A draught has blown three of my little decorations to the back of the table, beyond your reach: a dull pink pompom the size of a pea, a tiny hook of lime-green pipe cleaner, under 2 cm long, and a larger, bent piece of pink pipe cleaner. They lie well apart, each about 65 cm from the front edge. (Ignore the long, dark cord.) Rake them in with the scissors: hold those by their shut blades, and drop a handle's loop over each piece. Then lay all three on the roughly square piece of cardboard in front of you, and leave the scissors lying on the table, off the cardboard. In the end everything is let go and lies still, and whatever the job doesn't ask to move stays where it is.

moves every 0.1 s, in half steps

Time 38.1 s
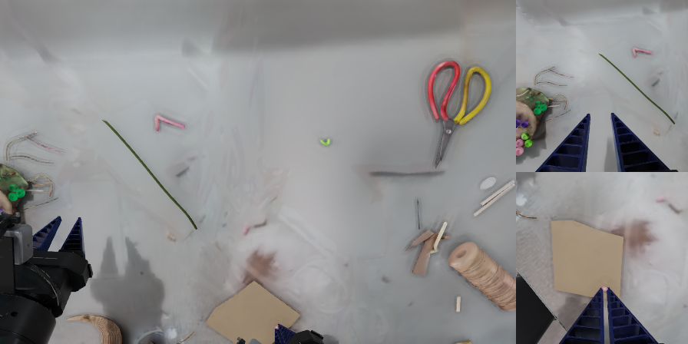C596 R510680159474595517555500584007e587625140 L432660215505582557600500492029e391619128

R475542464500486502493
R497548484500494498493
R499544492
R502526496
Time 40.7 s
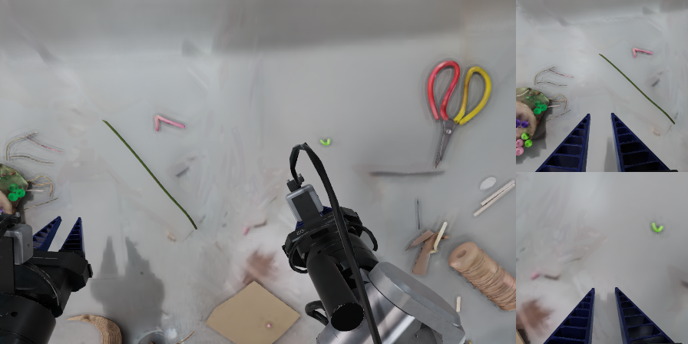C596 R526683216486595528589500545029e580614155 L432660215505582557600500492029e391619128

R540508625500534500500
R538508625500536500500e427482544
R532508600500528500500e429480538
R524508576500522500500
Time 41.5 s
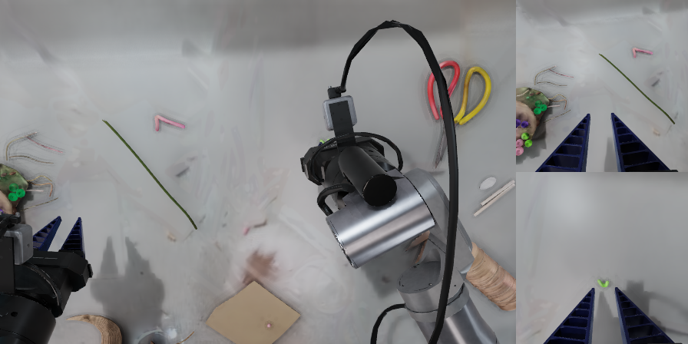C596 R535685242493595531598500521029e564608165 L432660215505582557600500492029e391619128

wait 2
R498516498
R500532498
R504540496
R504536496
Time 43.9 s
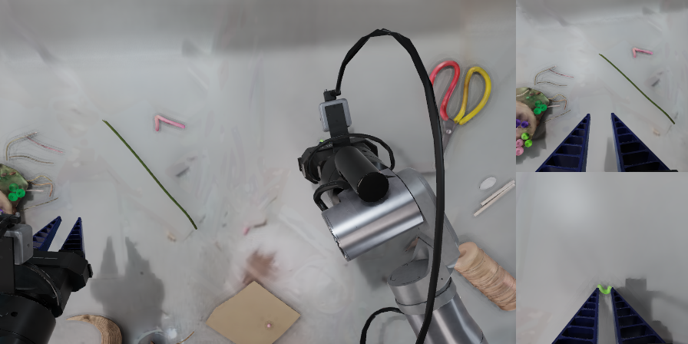C596 R535691241493595530598500521017e563610164 L432660215505582557600500492029e391619128

R500430500
R482420471502488500490
R467430437502474500490
R454468401500462502490
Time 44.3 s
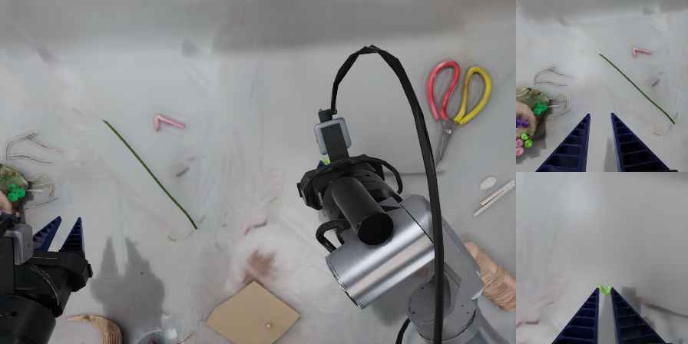C596 R531677232490595530594499533017e573610162 L432660215505582557600500492029e391619128

R448494384500456502490
R447506372500454500490
R448502374500454500490
R449502372500454502490
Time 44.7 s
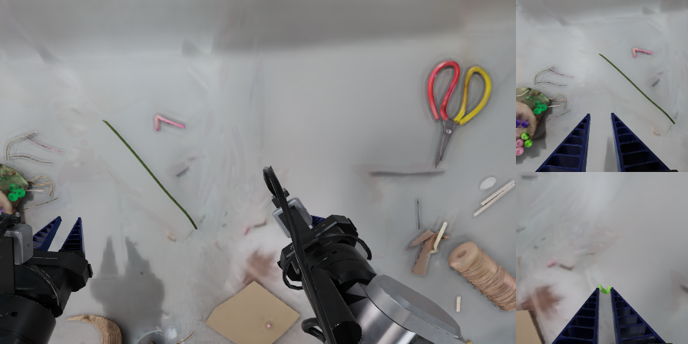C596 R521678206481595525579500561017e582615154 L432660215505582557600500492029e391619128

R449502372500454502490e521524464
R449504372500454500490e512522473
R448504374500454500490
R452504376500456500490
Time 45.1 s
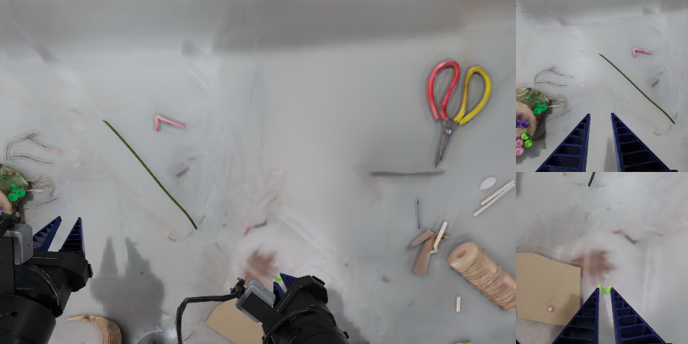C596 R510679180474595518554499584017e585619148 L432660215505582557600500492029e391619128

R452504376498456500490
R465524413498468502490
R480544451500482502490
R494548478500494500490e501508490
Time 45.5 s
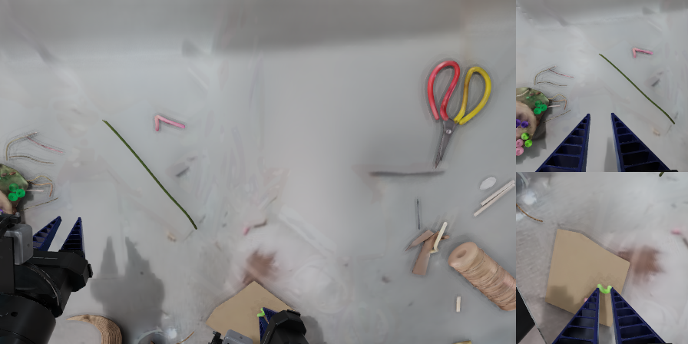C596 R504684164470595512537500593017e584623145 L432660215505582557600500492029e391619128

R497544490e501506492
R502524502
R502508498
hold
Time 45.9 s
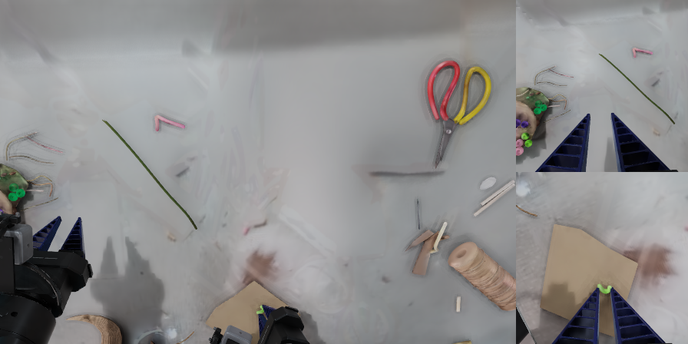C596 R504689164471595512537500593017e584623144 L432660215505582557600500492029e392620130

hold
R498500500500500500514 L518514521498502500493
R498500500500500500514 L533530541494502500493
R500470502500500500510 L549544562490504501495
R502438502 L558554573488504503500
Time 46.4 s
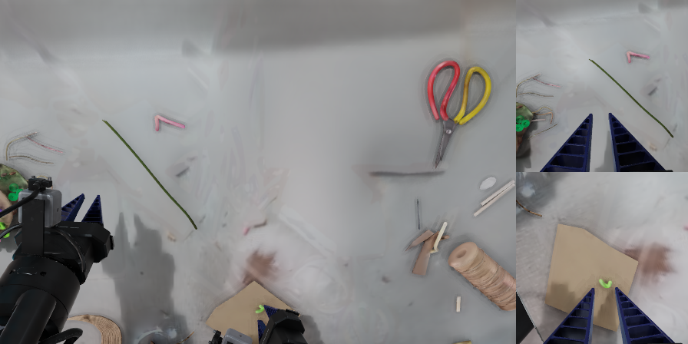C596 R504685163471595511537500593029e585622144 L439667225505585552600500490023e400621139

R531430534506518503500 L561556579488504503500
R561440557508534505500 L561556579488504501500
R582458568511542507500 L557556578488502503500
R588468573513546509500 L556556576488502503500
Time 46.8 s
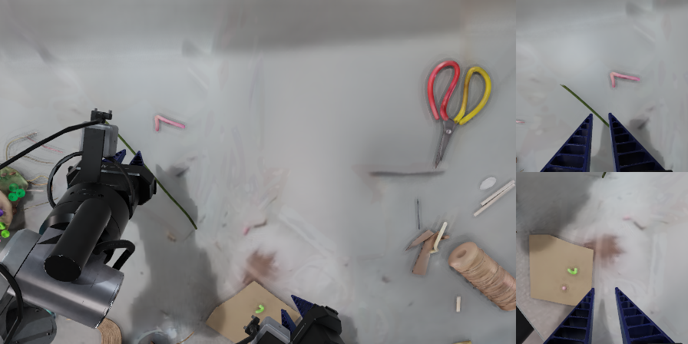C596 R518674175472593525560497580029e595616142 L453680241506589545599500487022e417620155

R592472573511548507500e565462459 L543544561490502503500
R590470575511548507500 L530532546492502503500
R592470575511546507500 L514516523
R594474575511548507500 L502504506
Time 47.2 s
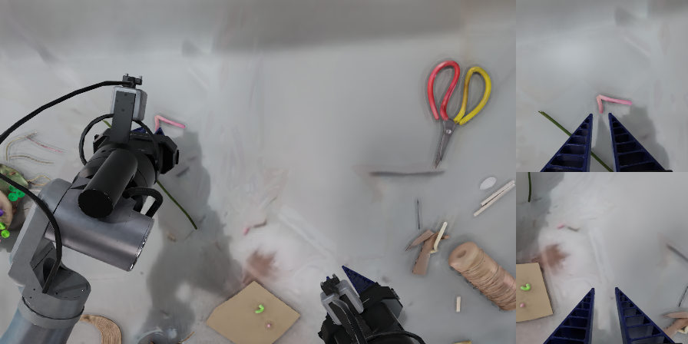C596 R537668191478589541584496554029e606609134 L458685249506591540599500486022e430615163

R594474575511550507500
R596472574511548507500
R596472574511548507500
R594474575511548507500
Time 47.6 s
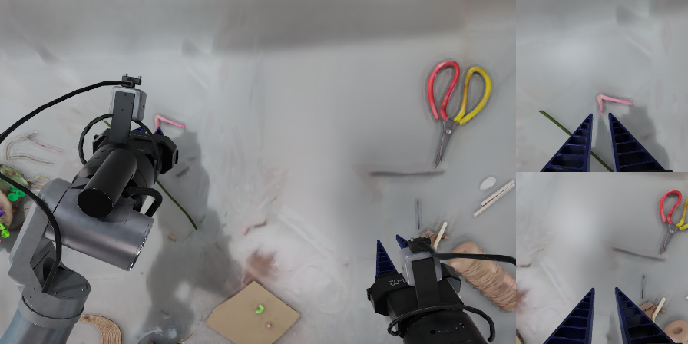C596 R556663206490584553598498521029e610605129 L458685249505591540599500486022e430615163

R577478560510538505500
R560482545508530503500e498508498
R532490523502516502500e496510500
R509496507
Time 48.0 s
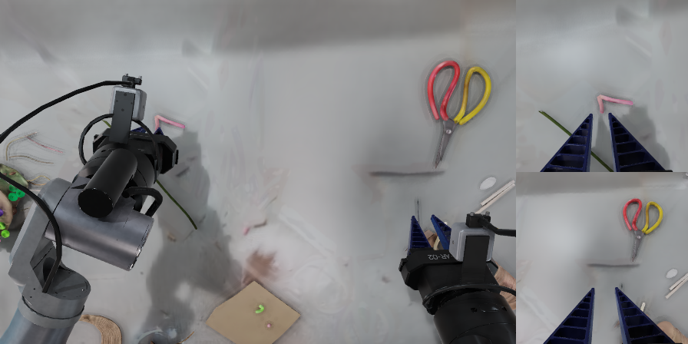C596 R567660214498582558600500504029e610605128 L458685249505591540599500486022e430615163

hold
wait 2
L502516502500500500495
L504534506500500500495
L502538502
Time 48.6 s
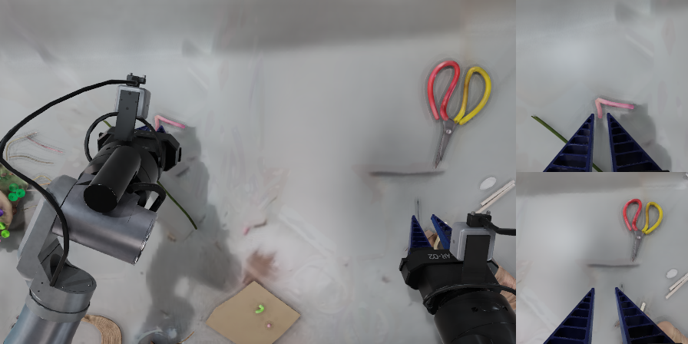C596 R566660214498582558600500504029e610605129 L459689250506591541599500486018e432615163

L498532500
L498518498
L500506498
hold
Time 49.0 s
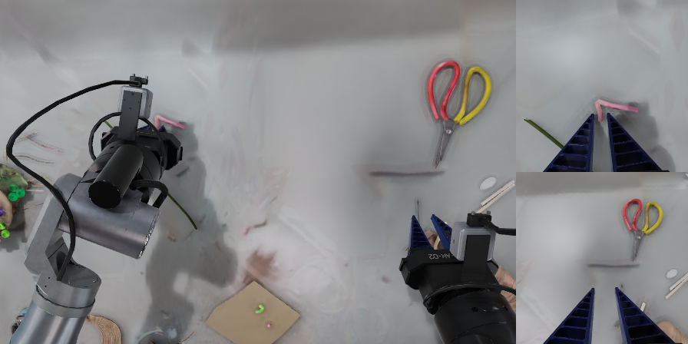C596 R566660214498582558600500503029e610605129 L459692250506591540599500486018e433616163

hold
L500502500500498500482
L500502500500498500482
L500500500500500500494
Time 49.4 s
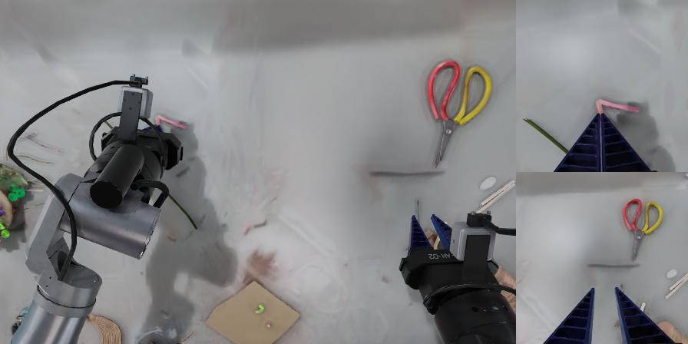C596 R566660214498582558600500503029e610605129 L459693249505591541599500486004e433616163

hold
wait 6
L500464500
L500430498
L514422471502512498496
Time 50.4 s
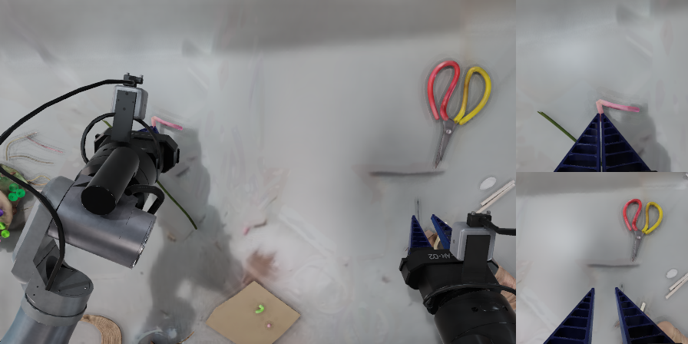C596 R566660214498582558600500503029e610605129 L459683248506591540599501484004e429616162

L529432439500524498496
L540468404500536500496
L549492388502542500496
L550508372498546500496
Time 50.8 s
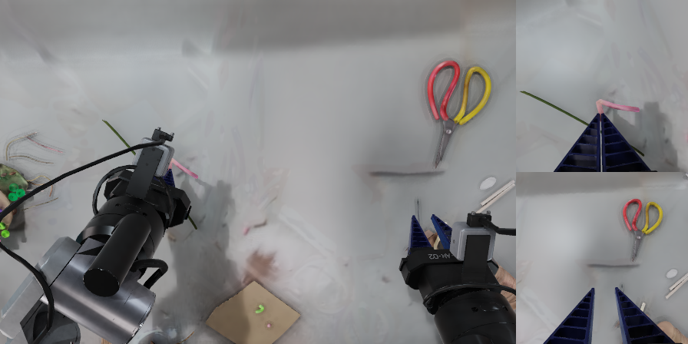C596 R566660214498582558600500503029e610605129 L468677228516591537591500459004e418621154

L550504375498546500496
L548504378500544500496
L550506374500546500496e474526450
L550506372498546500496e480524455
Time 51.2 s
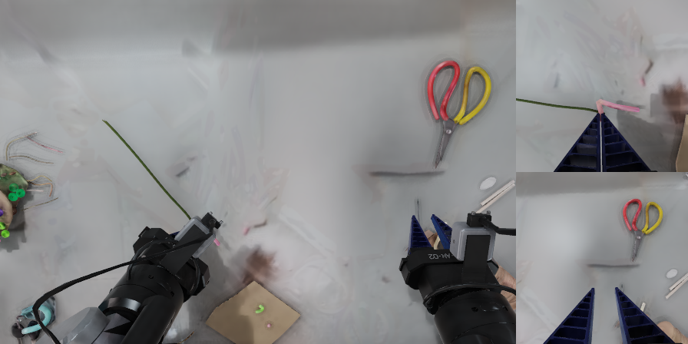C596 R566660214498582558600500503029e610605129 L478678202528591530572501431004e411626145

L550504374498544498496
L548504376500544500496
L546506374500546500496
L546506376500546500496
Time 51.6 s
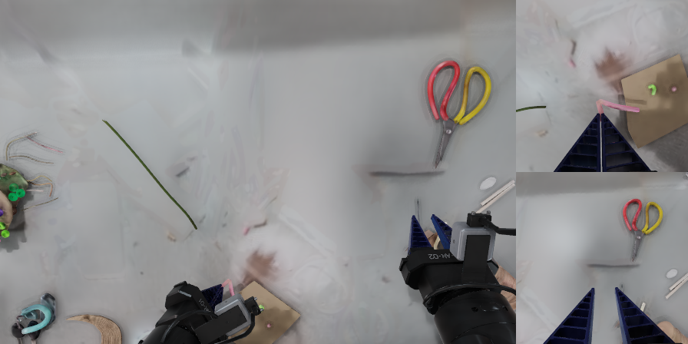C596 R566660214498582558600500503029e610605129 L488678177536591519546501411004e409629138

L544508378498542500496
L531526417498528500496
L516544455500516500496
L504550480498506500497
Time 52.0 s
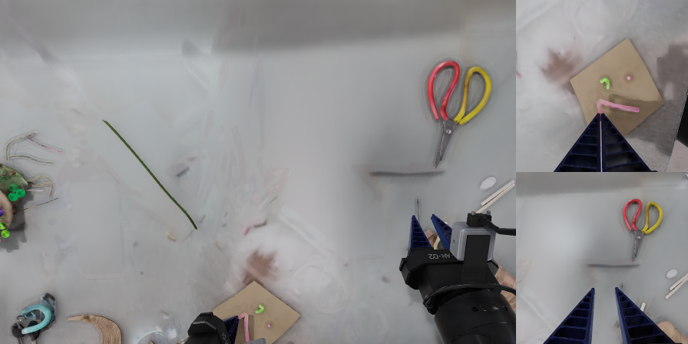C596 R566660214498582558600500503029e610605129 L494684162539591512529501404004e409632134

L499546490
L498526498
L498510496
hold
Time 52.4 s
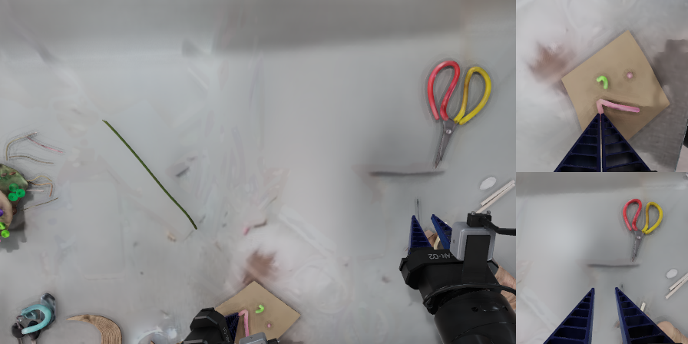C596 R566660214498582558600500503029e610605129 L494689162539591512529500404004e409633132

hold
L500502498500500502528
L500502498500500502528
L500502500500500500520
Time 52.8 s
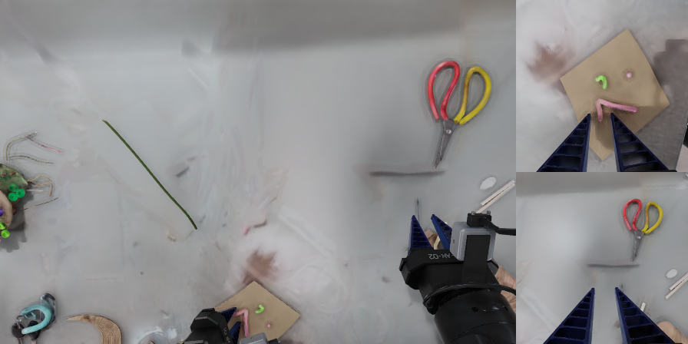C596 R566660214498582558600500503029e610605129 L494689162539591512529500404029e409633132

L500500502
hold
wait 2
L498464502
L496430502
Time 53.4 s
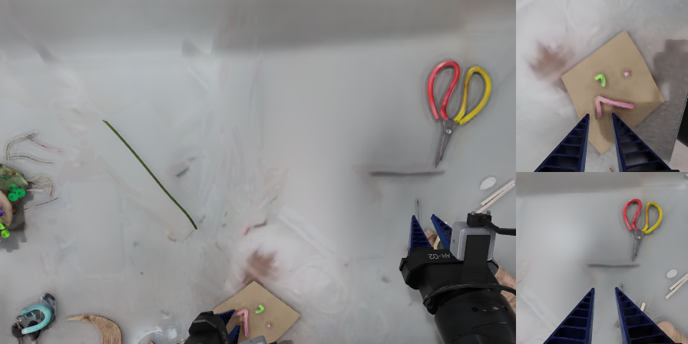C596 R566660214498582558600500503029e610605129 L493684161538592511529499404031e408631134

L463426537502486498500
L427440562502474498500
L404454576502468500500
L400462576502466500500
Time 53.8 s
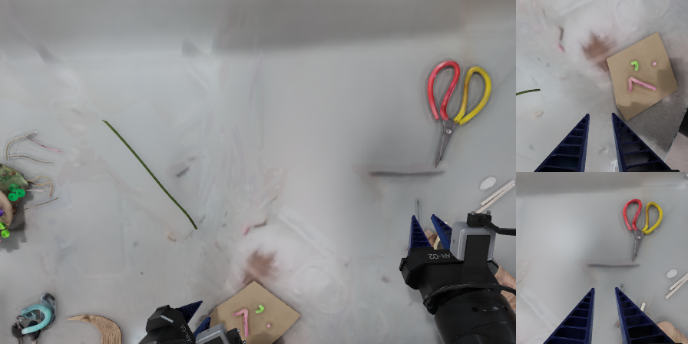C596 R566660214498582558600500503029e610605129 L478673173536591518546500411031e399624135

L398464579502464500500
L400464578500466500500e449450490
L417472565500472500500e461458495
L434478554502478500500
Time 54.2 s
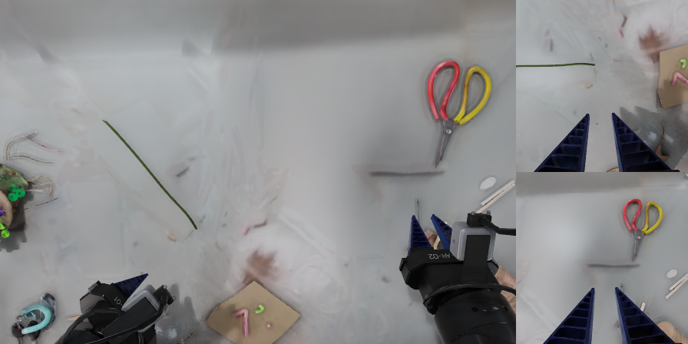C596 R566660214498582558600500503029e610605129 L459666188531591526564500423031e390616133

L466488525500488500500
L489496507
hold
hold
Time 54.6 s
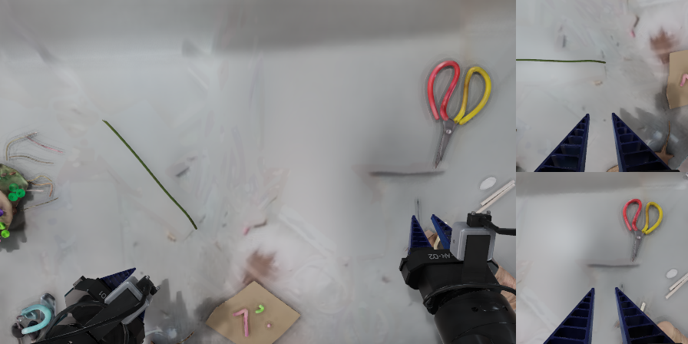C596 R566660214498582558600500503029e610605129 L456665190530591527566500425031e389614132

hold
hold
hold
hold
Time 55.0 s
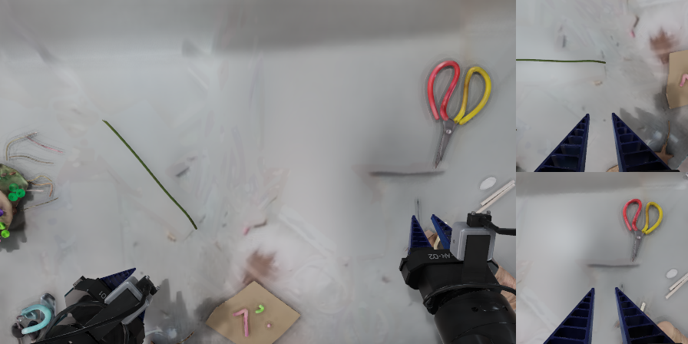C596 R566660214498582558600500503029e610605129 L457665190530591527566500425031e389614132

hold
hold
hold
hold
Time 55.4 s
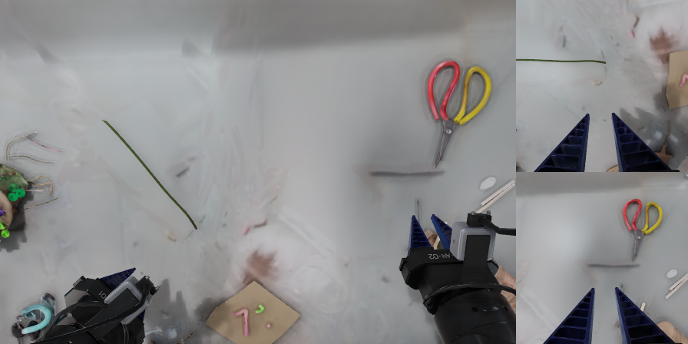C596 R566660214498582558600500503029e610605129 L456665190530591527566500425031e389614132

hold
hold
hold
